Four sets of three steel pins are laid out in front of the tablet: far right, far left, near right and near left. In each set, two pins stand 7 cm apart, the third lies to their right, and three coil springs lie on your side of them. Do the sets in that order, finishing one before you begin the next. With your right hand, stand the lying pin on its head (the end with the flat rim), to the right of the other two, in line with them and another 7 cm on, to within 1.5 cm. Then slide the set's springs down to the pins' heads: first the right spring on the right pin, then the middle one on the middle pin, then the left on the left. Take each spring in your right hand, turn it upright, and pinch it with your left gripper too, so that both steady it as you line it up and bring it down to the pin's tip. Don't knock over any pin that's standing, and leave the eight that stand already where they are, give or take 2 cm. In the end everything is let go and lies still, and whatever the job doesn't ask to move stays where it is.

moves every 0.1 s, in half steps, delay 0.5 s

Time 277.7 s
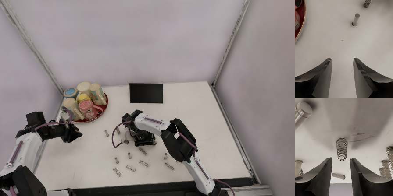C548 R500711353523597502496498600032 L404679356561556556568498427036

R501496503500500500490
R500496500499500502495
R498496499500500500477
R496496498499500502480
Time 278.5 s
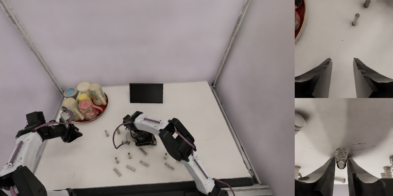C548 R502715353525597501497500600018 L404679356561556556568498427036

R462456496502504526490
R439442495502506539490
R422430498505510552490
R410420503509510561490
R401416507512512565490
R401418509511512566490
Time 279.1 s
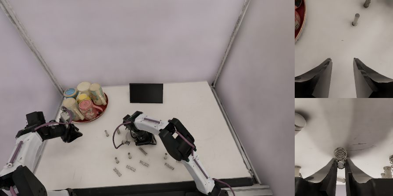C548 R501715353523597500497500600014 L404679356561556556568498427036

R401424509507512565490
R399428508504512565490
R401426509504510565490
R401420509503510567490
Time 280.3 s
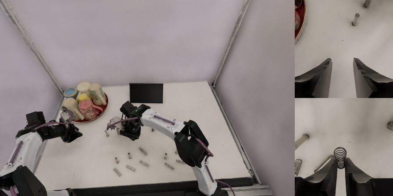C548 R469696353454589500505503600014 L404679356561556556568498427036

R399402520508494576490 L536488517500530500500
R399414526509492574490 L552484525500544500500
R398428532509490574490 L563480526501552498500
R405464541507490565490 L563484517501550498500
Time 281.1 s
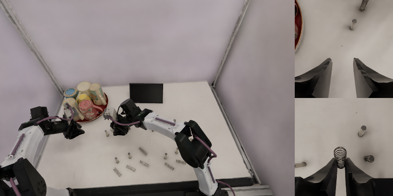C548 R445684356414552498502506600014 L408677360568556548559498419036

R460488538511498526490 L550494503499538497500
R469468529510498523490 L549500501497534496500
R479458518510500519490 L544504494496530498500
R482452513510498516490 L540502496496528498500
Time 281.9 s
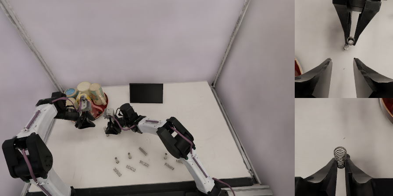C548 R431697365405531494497507600014 L422675368581556520524500403036

R492474507504500509490 L522508493496510498500
R495488504 L521508495497508496500
R499496502 L518510496496508498500
L513506496496506498500
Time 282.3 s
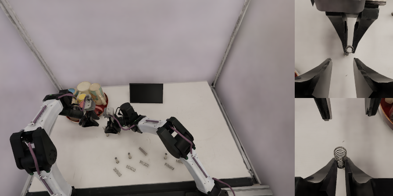C548 R430695366404529494496506600014 L427677369582556510512500401036

L511502497
R502504501 L507498495
R502504501 L507498495
L505498494
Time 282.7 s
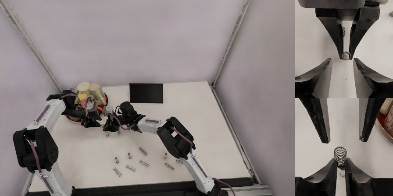C548 R429691367403524495495503600014 L429678369583556506508499400036

L505498494
L505498494
L505498496
L504500497
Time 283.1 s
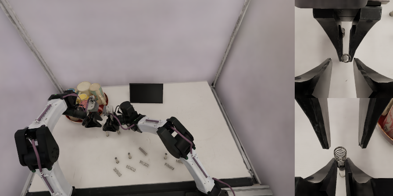C548 R429691367403524495496503600014 L430679369583556505507499400036

hold
hold
hold
hold
L503508499
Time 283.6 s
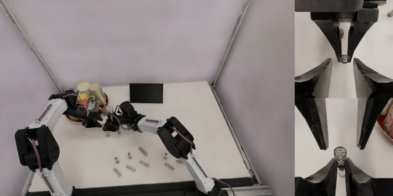C548 R429691367403524495496503600014 L431679369583555504506498400036

R502504501 L505518498
R502504501 L505524498
L505528498
L502524496
L501520498
L499516497498498499495
L499512497498498499494
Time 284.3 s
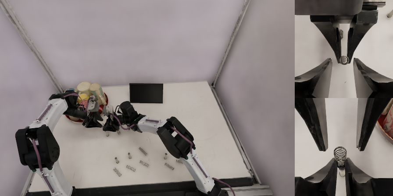C548 R429691367403524495496503600014 L431679369583555503505498400036

L500512496498498499491
L500512496497498501494
L500512496497498501491
L499508497497498501494
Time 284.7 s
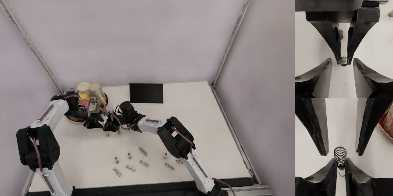C548 R429691367403524495496503600014 L432681369583555503505499400036

L498504499497498501488
L498500499500498500492
L498500499500498500494
hold
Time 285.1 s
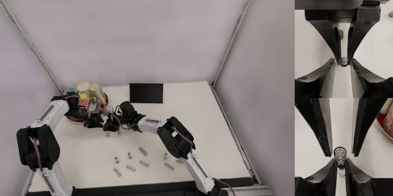C548 R429691367403524495496503600014 L432682369584555503505498400026

L498496499
L498494499
R498502499 L498500499
R498508499504500502490 L498506499
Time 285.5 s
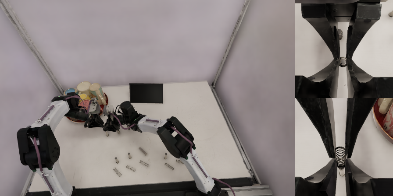C548 R429692367403524495496503600014 L432683368584554503505498400015

R498512499 L498510499
R498516499 L498514499
R498516499 L498514499
R498512499 L501510498
R498506499504500505490 L501506498
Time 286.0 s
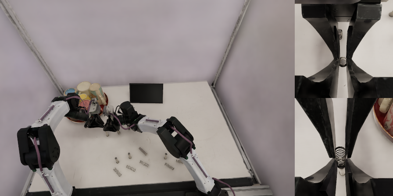C548 R429692367403525495496504600014 L432683368584554503506497400015

R498504499504500505490
R499502497504500505490
R499500497504500505490
R499500497504500505490
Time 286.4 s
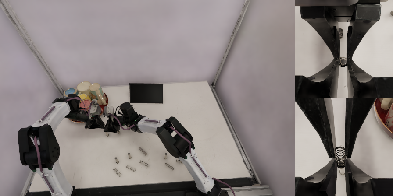C548 R429694367403526495496505600014 L432686368584554504506498400015

hold
hold
hold
hold
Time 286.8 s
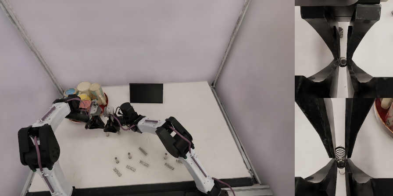C548 R429695367403525495496505600014 L432686369584554504506498400015

hold
R499500497497500496490
L498500499
R499504497496500495490 L498504499498500499500
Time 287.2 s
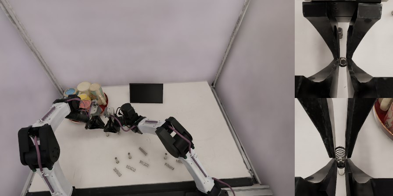C548 R429695367403524495496502600014 L432686368584554504506498400015

R501508498496500495490 L498506499
R501510498494500495490 L498510499
R501514498494500495490 L501512498496500500500
R501514498494500495490 L501514498
R500516500496500495490 L500516500494500499500
R500518500496500495490 L500518500494500499500
R500520500494500495490 L499520502494500499500
R500520500494500495490 L500520500494500499500
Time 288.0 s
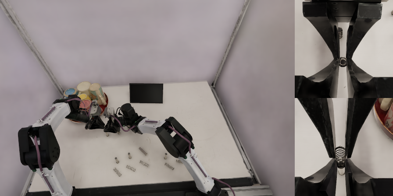C548 R429695367403524495496503600014 L432687368584554504506498400015

R500520500494500495490 L500520500494500499500
R500520500494500495490 L500520500492500498500
R500520500496500495490 L500518500494500499500
R500518500496500495490 L499518502494500499500
R500516500496500495490 L500516500494500499500
R502510501 L502510501
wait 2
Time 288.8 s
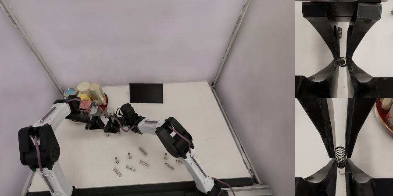C548 R429696367403524495496503600014 L432687368584554504506497400015

R499496502 L499496502
R501496503 L499496502
R499496502 L500496500
R499496502 L502496501
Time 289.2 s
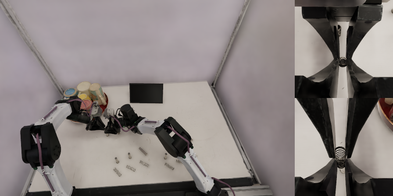C548 R429698366404526494495505600014 L432690368584554502506494400015

R499496502 L502496501
R499496502
R499496502 L500496500
R499496502 L500496500
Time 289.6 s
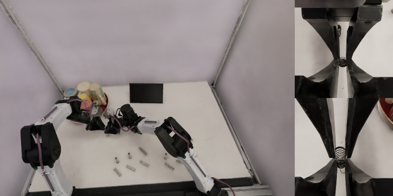C548 R429698366404526494495506600014 L432690368584554502506494400015

R499496502
L502496501
R499496502 L502496501
R499496502
R500496500
hold
R498496499 L496504503501500503500
R496494498501496503490 L493512505502502505500
R496496498 L493514505
R496496498 L493516505
L494518503
L494520503500500504500
R497496496501498503533 L494524503497502505500
R496496498501498503533 L494528503
R501494498501498503530 L495534502495502504500
R505492498 L495536502495502504500
R517492498 L494536508500500504500
R528490499 L494538512503500506500
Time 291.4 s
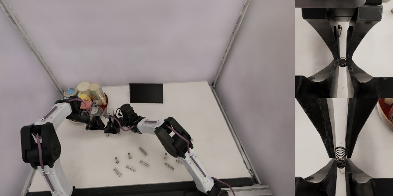C548 R429698367404526494495506600014 L432689368584554502506494400015

R541482499 L494540512506500505500
R552472500 L494542512506500505500
R552446500 L494548508
R546414499506496505500 L495552504
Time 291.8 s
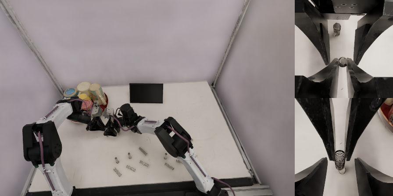C548 R429698367404526494495506600046 L432692368584554500506491401015

R556408493504508505500 L495550502500500504500
R573422486499520502500 L496548500
R591454482493536496500 L496542498498500504500
R594468493491548495500 L496538495
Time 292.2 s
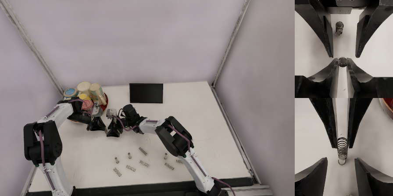C548 R433702367404528494496509599046 L432694369584554501506492401015

R593474503490556497500 L496534495
R593474508492560498500 L495532497
R593474512492564498492 L496530498
R595474513492566498492 L496528498
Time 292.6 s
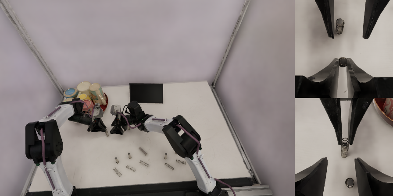C548 R441693366404527497499509600046 L432697369584554501506491401015

R594476515494566499494 L496528498
R595480513492566498500 L496528498
R597486512492566498500 L496522500498500504522
R599490509490566497500 L496514503498500504522
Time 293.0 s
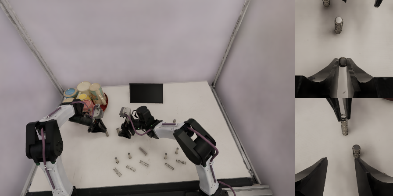C548 R454693363407534516522515596045 L432698369584554500506491401015

R601496505490566497500 L496504503500500504517
R604504500487566495500 L496496503
R606512496486566493500 L495480502
R607518493484566492500 L493466501
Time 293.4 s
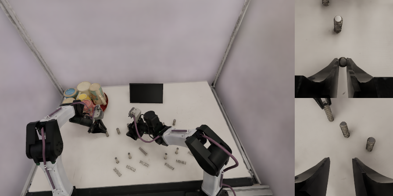C548 R466692363416539538547519586039 L432700369584554500506491401017

R608520491482566491500 L487448500
R610524487482566491500 L481430501
R612526484483566489500 L470420500
R613528482481566488500 L458418498
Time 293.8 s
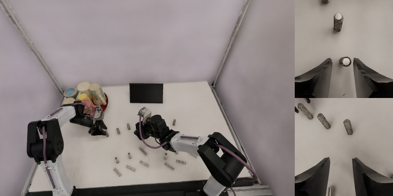C548 R479691363430542558570521569039 L432701369584554500506490401036

R616530481481566488500 L473418483504498505500
R617532479481566488500 L491416473504494505500
R616534477482564486500 L529422457504488505500
R612534475484560487500 L554420449507482504500
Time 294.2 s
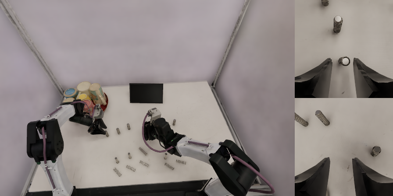C548 R491692363449548572586522546039 L431698369584554499506488401036

R598530477486552488500 L562432454509480505500
R595528477488550489500 L568440470512476504500
R596526480489550487500 L567452480512472502500
R595520482489548487500 L562462485510470503500
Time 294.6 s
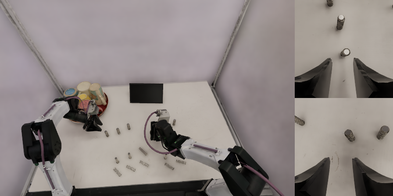C548 R503693362471554579596522520039 L427690369584554502509489401036

R599516484490550488500 L567460488512468502500
R599510484490552488500 L569454493514466503500
R588504487494548490500 L560458497514468503500
R592500487495552488500 L556458500515468501500
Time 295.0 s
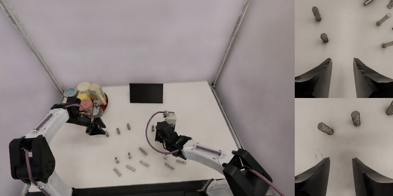C548 R511695360487560579598520501039 L436682360583555507515491402036

R600504485493556487500 L552460504515466501500
R613508482489562486500 L533470510513470500500
R615512479488562485500 L516470517513478500500
R595514477489550483500 L499470529514482498500
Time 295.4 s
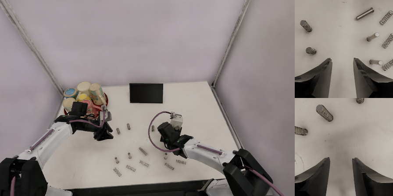C548 R522700358506567574597515479039 L449679351581556516525491404036

R584514474489542483500 L492476528513486500500
R576512476490538484500 L493478521513490500500
R574508480491536482500 L493478519512492499500
R569506480493532483500 L494478515512494499500
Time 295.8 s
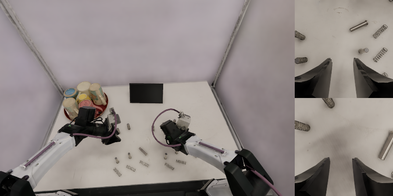C548 R532700358523569568589513457039 L458678347579557523533493406036

R559504481493526483500 L497482510509496500500
R555502481495522484500 L496490507506498501500
R554500483495522484500 L498496504
R552502482495522484500
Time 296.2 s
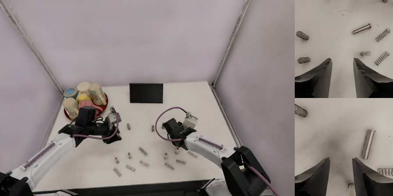C548 R540702356536572559580509441039 L458677349577557528537494407036

R553502480495522484500
R552502482496520482500
R547500484496516482500
R541498485498512483500
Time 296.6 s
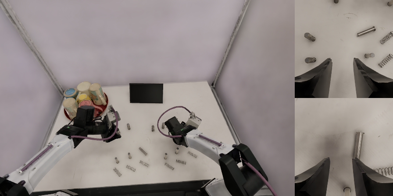C548 R545702356542574553574506433039 L457674351577556532540498408036

R537496485498508483500
R534496486498508486500
R534494486498508486500
R534496486497508485500
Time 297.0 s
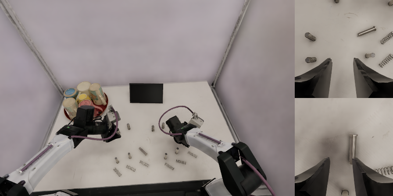C548 R547703355545574549570505429039 L457674351576556532540499408036

R530496486498506486500
R522496489499504488500
R513498493499502493500
R507500495
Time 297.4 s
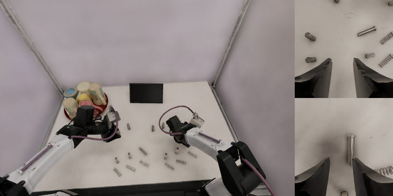C548 R548703355547574548569504427039 L457674351576556532540499408036

R502500496
hold
hold
hold
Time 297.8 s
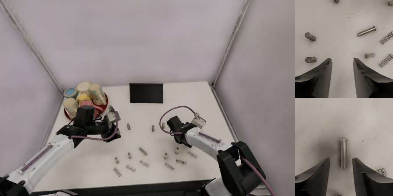C548 R551703354552572546567499426039 L457674351576556532540499408036

hold
hold
hold
hold
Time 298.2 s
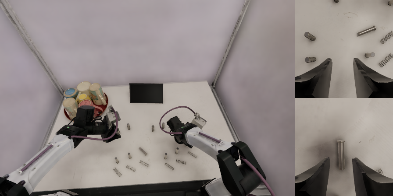C548 R552703353553571546566498425039 L457674351576556532540499408036

L493520519495500509508
L484536539490500520508
L474554559486498531506
L465568563482498538500
L463562546486498536500
L463556537486498536500
L465548529488498532500
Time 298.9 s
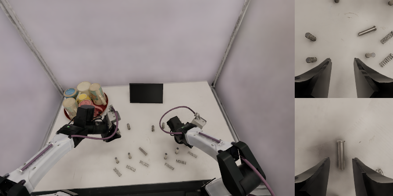C548 R552703353553571546566498425039 L457674351576556532539499408038

L469540529490500528500
L470538523491500527500
L473534513491498522500
L475528509493498519500
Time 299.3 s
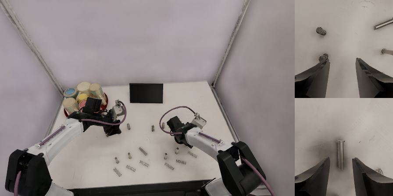C548 R552702353553571546566498425039 L454683362567569526539497408044

L478522507493498517500
L480520508494498515500
L482520509495498513500
L483520507495498513500
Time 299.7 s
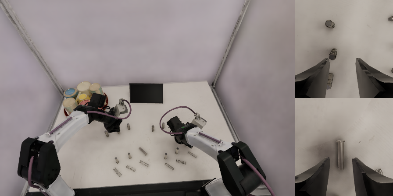C548 R552702353553571546566498425039 L452688368559578523539498408044

L483520507495498513500
L486516506494498511500
L487512502495498509500
L488510496496498507500
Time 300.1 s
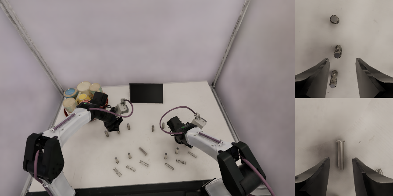C548 R552703353553571546566498425039 L450690370554582521539498408044

L489508494497498505500
L489506494497498505500
L489506494497498505500
L492506494
